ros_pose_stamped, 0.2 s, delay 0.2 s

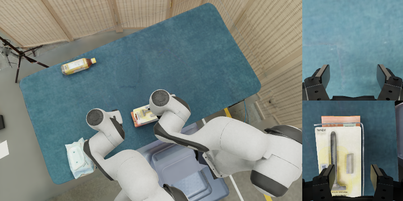R 316 9 185, 0 -2 -100, -100 8 0, 47. L 343 278 151, 0 0 -100, -100 6 0, 61. Camera 144 131 1342, 21 -9 -97, -37 -93 1
right_pose: {position: {x: 0.3159, y: 0.0091, z: 0.1854}, orientation: {x: 0.680, y: -0.733, z: 0.006, w: 0.005}}
right_gripper: {position: 0.0472}
left_pose: {position: {x: 0.3435, y: 0.2777, z: 0.1513}, orientation: {x: 0.687, y: -0.727, z: 0.002, w: 0.002}}
left_gripper: {position: 0.0609}

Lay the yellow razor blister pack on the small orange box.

right_pose: {position: {x: 0.2879, y: -0.0126, z: 0.2062}, orientation: {x: 0.680, y: -0.733, z: 0.001, w: 0.005}}
right_gripper: {position: 0.0722}
